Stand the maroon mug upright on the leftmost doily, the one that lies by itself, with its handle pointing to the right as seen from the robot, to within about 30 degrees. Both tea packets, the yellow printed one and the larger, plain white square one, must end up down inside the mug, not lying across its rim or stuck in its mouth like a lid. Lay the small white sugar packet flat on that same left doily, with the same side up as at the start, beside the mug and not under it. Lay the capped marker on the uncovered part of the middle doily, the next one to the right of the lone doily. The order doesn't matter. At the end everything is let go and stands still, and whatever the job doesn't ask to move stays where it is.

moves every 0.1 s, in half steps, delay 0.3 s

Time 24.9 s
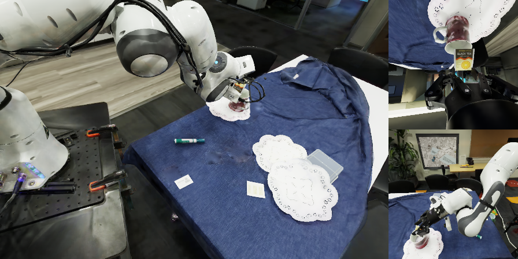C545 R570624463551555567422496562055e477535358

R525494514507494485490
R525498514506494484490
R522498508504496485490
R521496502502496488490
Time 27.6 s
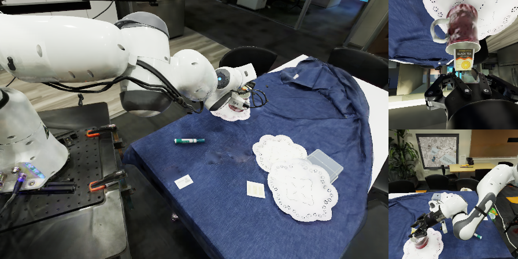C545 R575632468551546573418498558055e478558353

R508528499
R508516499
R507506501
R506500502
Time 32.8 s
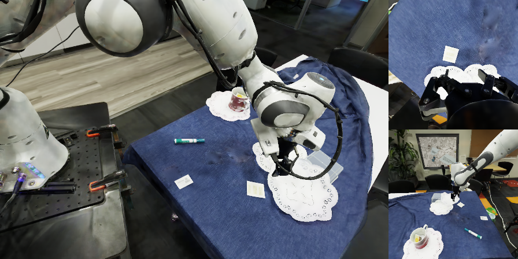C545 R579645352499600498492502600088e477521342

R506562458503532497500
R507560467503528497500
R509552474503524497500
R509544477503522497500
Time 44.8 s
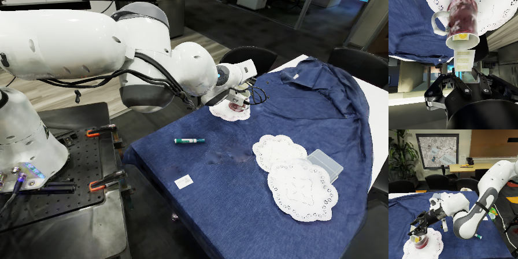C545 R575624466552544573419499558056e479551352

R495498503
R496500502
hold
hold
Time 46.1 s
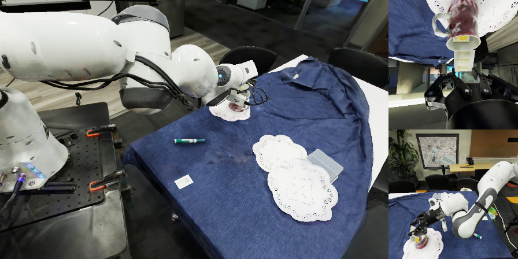C545 R575627467551545573418499557056e479553352

R514554496503504497490
R514546496503504497490
R515530497503504497490
R515518497
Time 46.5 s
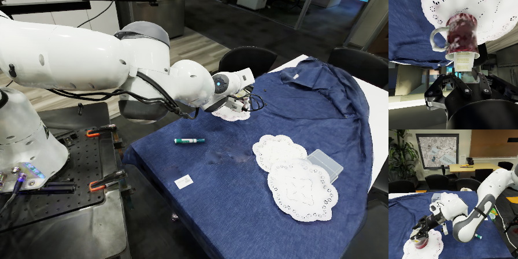C545 R574635467550546573418499557056e478561352

R514508499
R513502498
R511500499501502498514
R510502501501502498512
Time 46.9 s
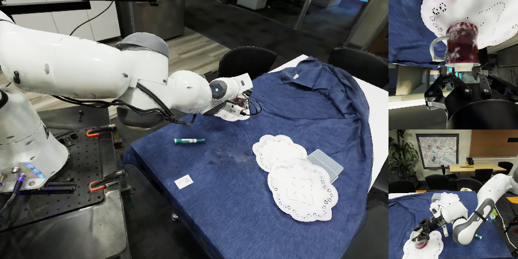C545 R574640467551545573418499557056e477566353

R507502501501502498512
R504504498501502498506
R500486497496504502500
R498462496492504506500
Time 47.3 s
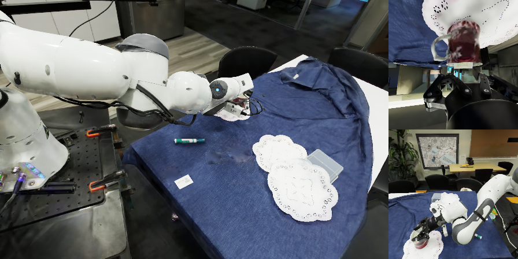C545 R576640467551545573418499558068e477567353

R487450484480510514500
R476442472471514525500
R463444448463518531479
R455448423459520536479
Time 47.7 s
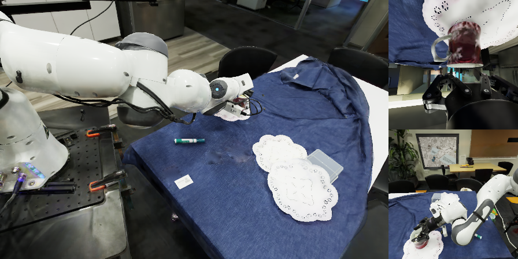C545 R575640468552548571419500558067e476561357

R446466394455524541481
R440480373453526544491
R432490364453528544500
R428492363454530545500
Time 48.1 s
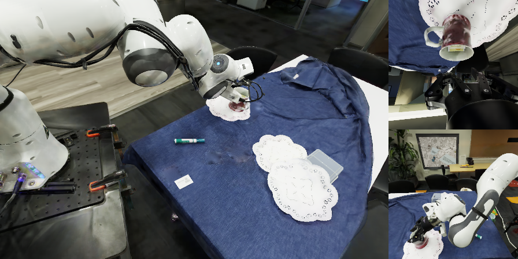C545 R572633470548562562421501561050e475542366

R423492364457532545500
R421490368457532545500
R418490368460532545500
R417488369464534543500
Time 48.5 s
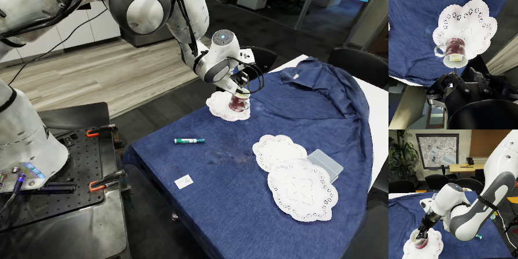C545 R563633459537584540426501567046e468520372

R436488390474528531500
R434490392481530526500
R428494390483530523500
R419496382483532523500
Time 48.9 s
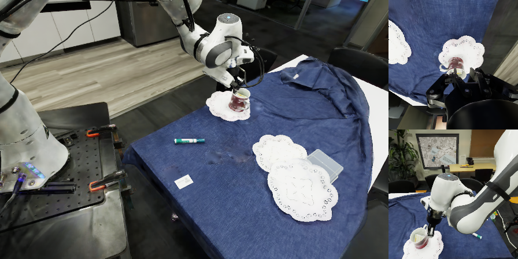C545 R554632449524594522431501572046e463510374

R432492398489528517500
R429486398492528512500
R424484394495530509500
R415486386496532507500
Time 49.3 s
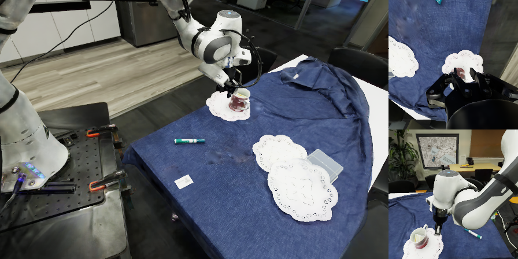C545 R547633440516598513437500577046e459504373

R429484401497530503500
R428484400499530502500
R425486397500532500500
R417488391503534500500
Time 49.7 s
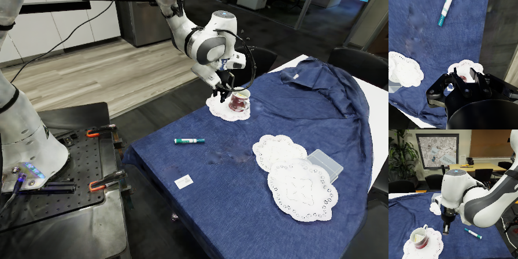C545 R538634431513599508442500582046e456498372

R433488406503530500500
R430490404503530500500
R428492402503532500500
R423496399501534498500
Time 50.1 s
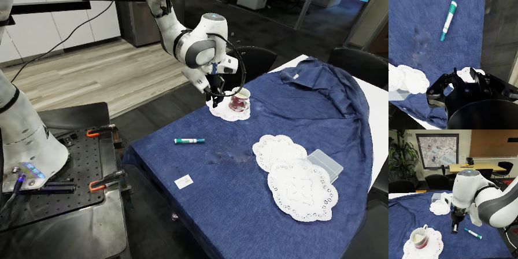C545 R530634423513599507449501586046e452493370

R419506395501538498500
R419514395501540498500
R425514403503538500500
R430526407503538500500
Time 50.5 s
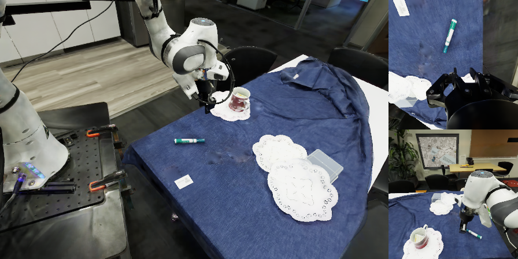C545 R522636414514599506456501590046e449489368

R434536410503540500500
R445532419501536498500
R456542431501534498500
R470546443501532498500
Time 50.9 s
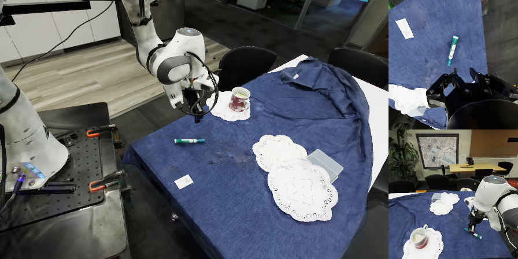C545 R513641405514599504467501594046e447488369

R477546449503532497500
R483542452501530496500
R489536454500526497500
R491528458500524497500
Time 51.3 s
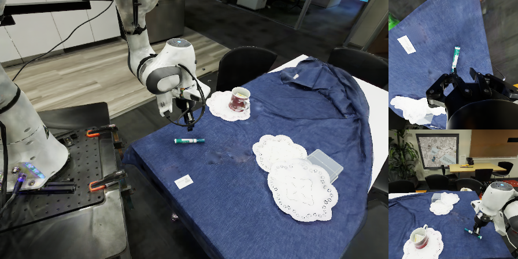C545 R507648400513599503475500597046e448490371

R498520462500522497500
R501516464501520496500
R504514467501520496500
R504516467500520497500
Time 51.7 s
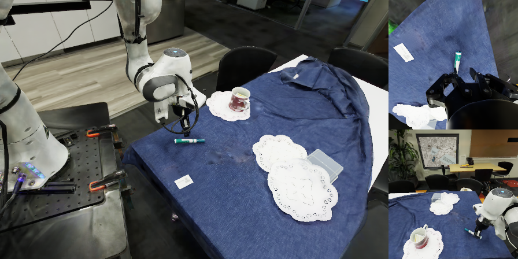C545 R505655398514599502481500598046e451494374

R504516467500520497500
R506510468500518497500
R506504468500518497500
R506498468501516496500
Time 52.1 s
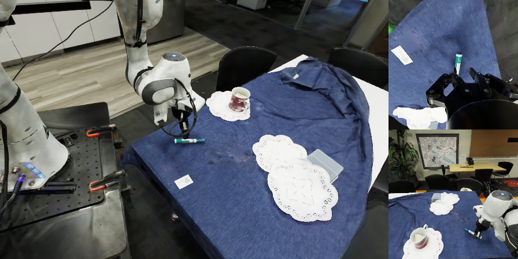C545 R505658398514599502482500598046e452496375

R506496468501516496500
R503494469500516497500
R502494467500516497500
R500494469500514497500
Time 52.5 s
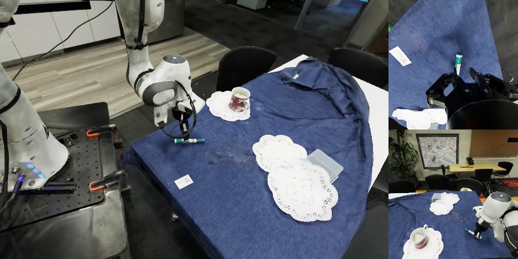C545 R505659398514599502483500598046e453497375

R497496476501510498500
R493496486
R491496495
R496494499
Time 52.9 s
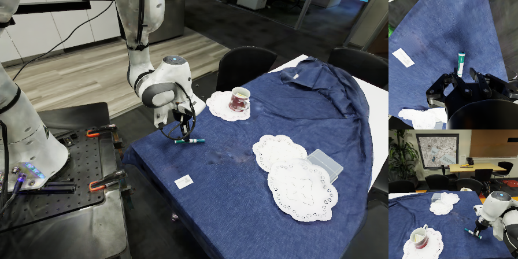C545 R506659395515599501488500599046e453498375

R499494502
R500494503
R500494503
R499494502
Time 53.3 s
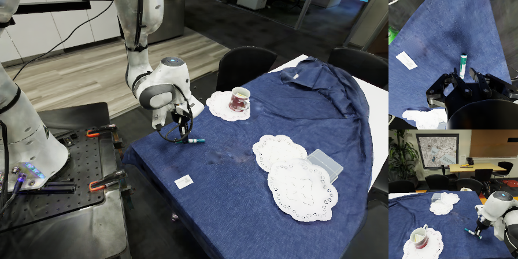C545 R505659394516599501490500600046e453497375

R499496502
hold
hold
hold
hold
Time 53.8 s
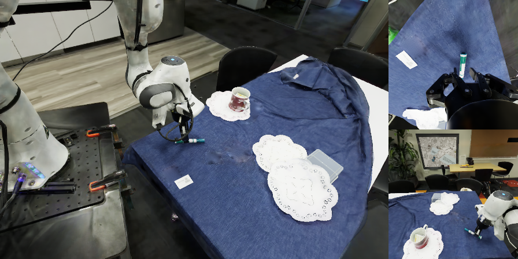C545 R506658394516599502491500600046e453497375

hold
hold
R500512500
R500520500
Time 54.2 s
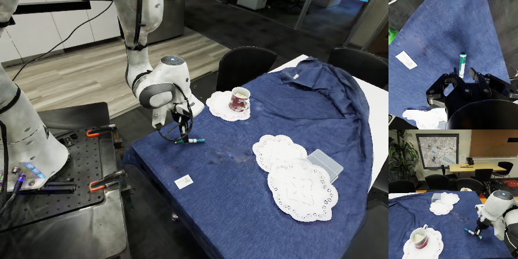C545 R505658394516599502491499600046e453497374

R499528502
R502530501
R503534503
R507536504
R512536505
R516536506
R518532507
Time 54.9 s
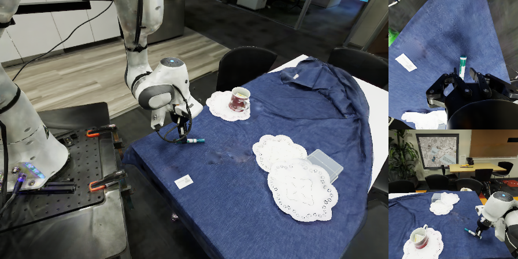C545 R504660394514599502490500600046e453498375

R518526507
R518522507
R518518507
R518518507501498496460
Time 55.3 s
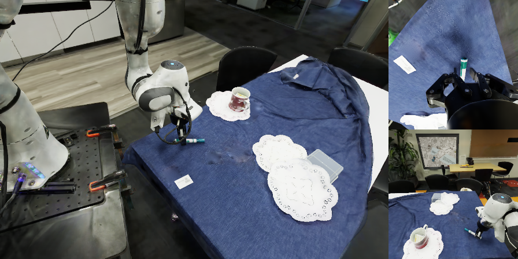C545 R503662394513599501490500600046e455499375

R518516507501498496460
R515516507501498496460
R510514503500500497466
R506508502498500499476
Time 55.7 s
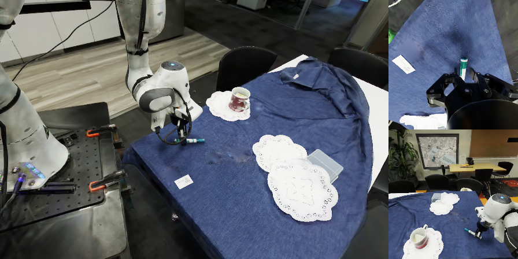C545 R504663394514599501490500600039e455500376

R503502500498500499483
R500502500500500500483
R498502499499500502483
hold
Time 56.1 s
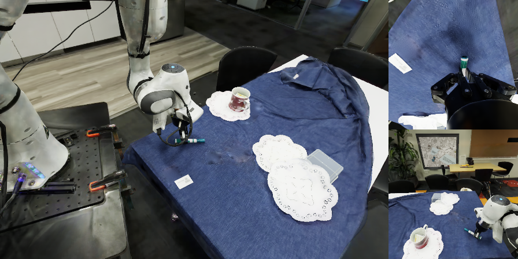C545 R505664395515599502490500600017e456502376

R503474497
R507448498498502499490
R542426491
R574406484498506499490
R591412480498506499490
R596426476
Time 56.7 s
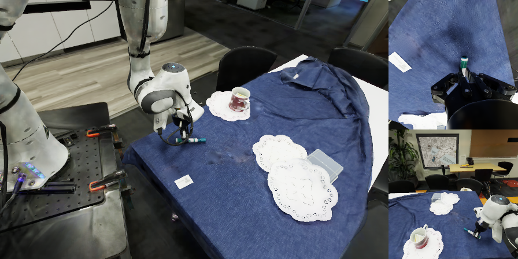C545 R507663395516599502490499600017e456502376

R592444475500504500490
R562464479
R561474481
R565480485497500503490
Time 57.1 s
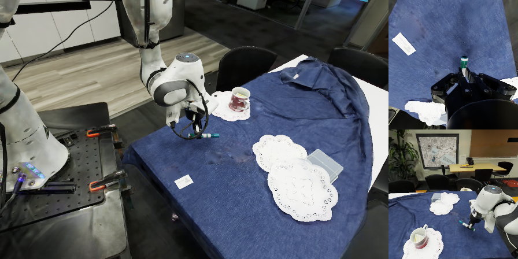C545 R523653393519598502494499600017e455497372

R580482483499502502490
R563488488
R570492486
R574494484499500502490
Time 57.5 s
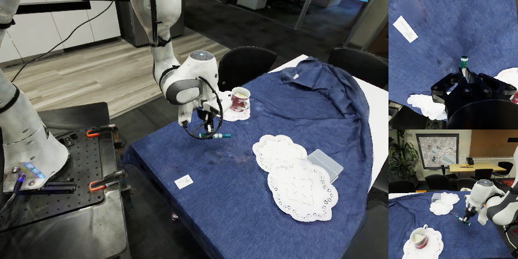C545 R531650391520598501496499600017e456497369

R588494483
R568494487
R573494488499500502490
R577496489
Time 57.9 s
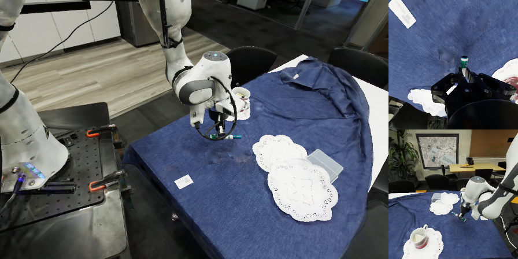C545 R542649390521598501497500600017e460500368

R588494488499502502490
R570494491
R576496488
R578498488499500502490
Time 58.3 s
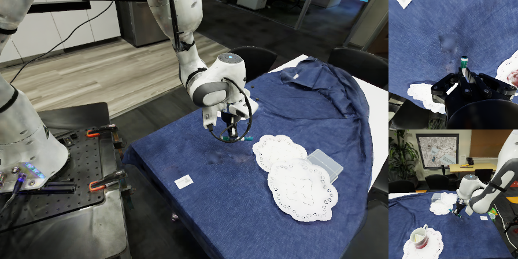C545 R555649387522598500499500600017e464505366

R588496486
R597498485500502500490
R602500484
R597504485500502500490
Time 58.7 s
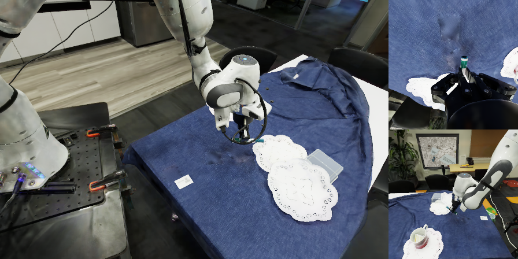C545 R564649386523597500500500600017e467510365

R598508486
R601514489500502500490
R591514491
R586522491500502500490
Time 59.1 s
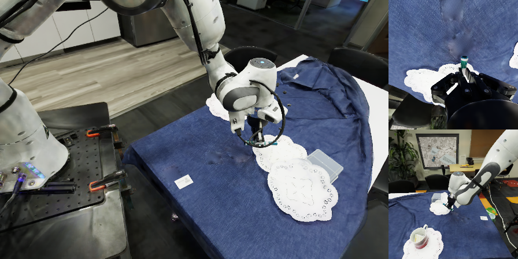C545 R579649383524597499502500600017e472519363

R577526492500502500490
R569528493501502498490
R555520494
R541520495
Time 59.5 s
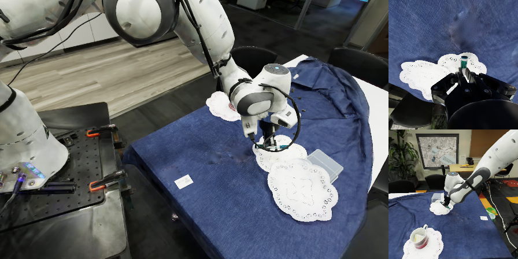C545 R589652382525597499503501600017e475529362

R528518498
R521516497502502501490
R517512499
R514504496
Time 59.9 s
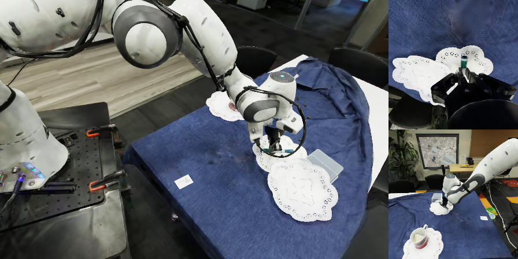C545 R595657381526597499504500600017e477539361

R511502496
R508502496
R507504495
R505504497
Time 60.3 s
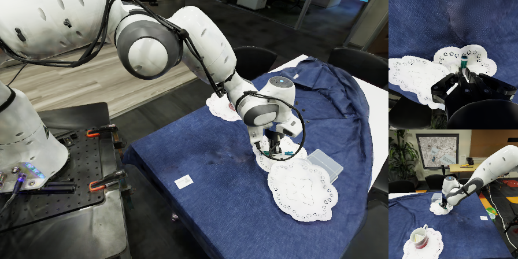C545 R597661382527596499504500600017e478544360

R505500497
R504496495
R504496495
R502496494
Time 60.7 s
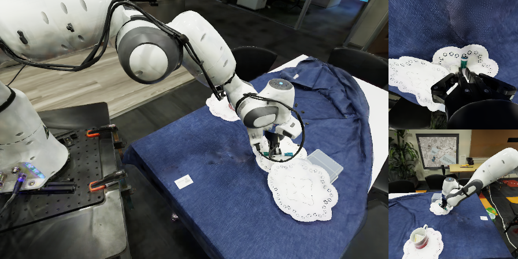C545 R597663382527596499503500600017e478547360

R502496494
R501496496
R501496496
R501496496
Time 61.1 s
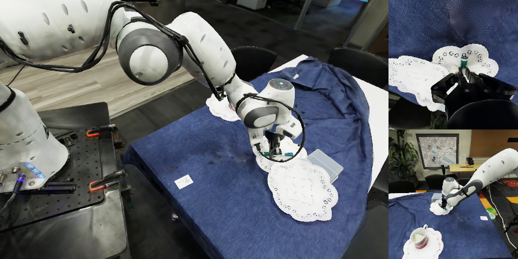C545 R598663382527596499504500600017e478547360

R501496496
hold
hold
hold
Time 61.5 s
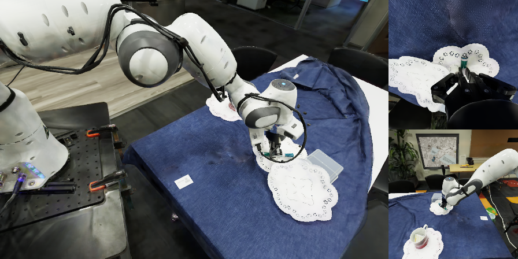C545 R598663381525597499505500600017e478548359

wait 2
R499498502498502499519
R500498500498502499519
R500498500498500499519
R500498500497500500511
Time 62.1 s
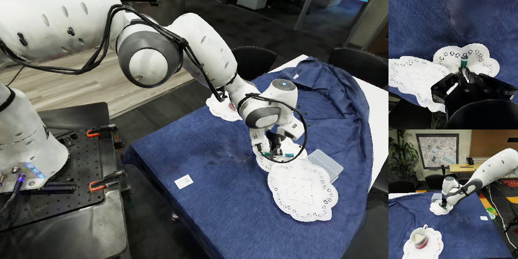C545 R598663381525597499505499600017e478548359

R497472500
R494446498499496502500
R466436487499492504500
R434436473498486509500
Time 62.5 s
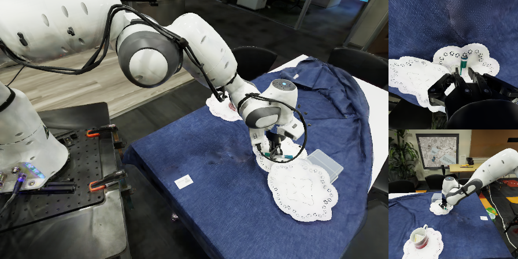C545 R598662381525597499505499600036e478547359

R408446467498480512500
R389458461499478510540
R377466459499476510540
R370472458499476510540
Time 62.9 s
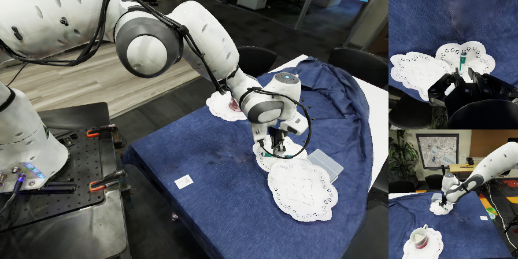C545 R596655380524597499503500600036e477538359

R389476467501480508531
R389476467502480507522
R388476465500480506513
R382478460500478506500
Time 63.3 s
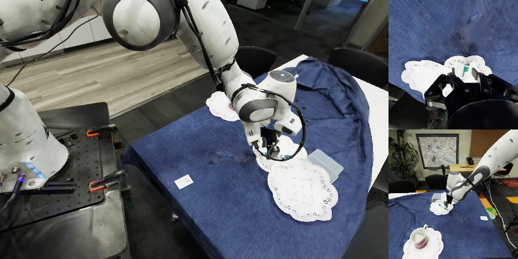C545 R585653375520598500496501600061e476526357

R398478466502482504500
R398478466502482504500
R395476463500480503500
R387478460500480503500
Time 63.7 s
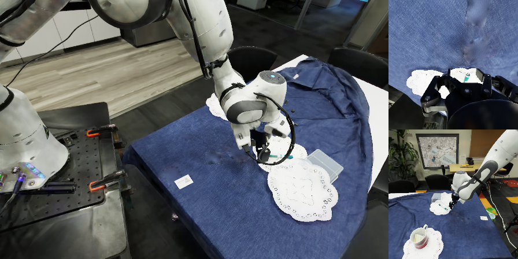C545 R573653371517599501489501599079e473516354

R405478467500482503500
R401478466500482503500
R399478464500480503500
R392478461500480503500
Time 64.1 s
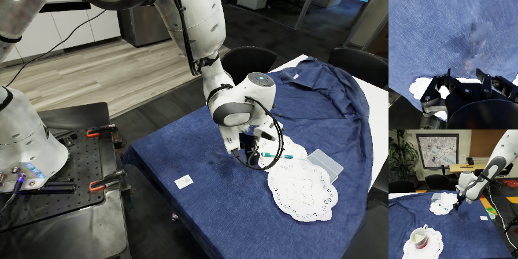C545 R561652367514599502482501598079e470509351

R408480467502482501500
R406478465502482501500
R403478463502482501500
R395480461499480502500
